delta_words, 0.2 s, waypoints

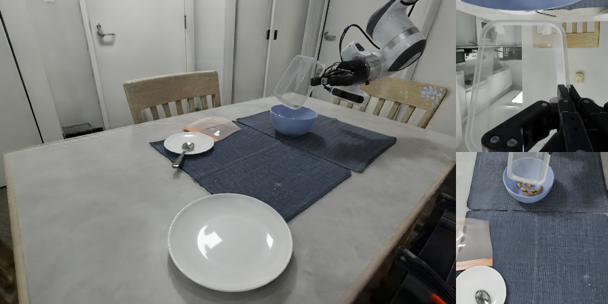R 258 142 722, -89 15 -44, 44 -2 -90, 5. Camera 323, 2 47 88, 100 -5 0

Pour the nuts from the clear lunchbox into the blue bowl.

R left 20 up 13 near 39 tipaway 7 ccw 1 tipright 13 close 5
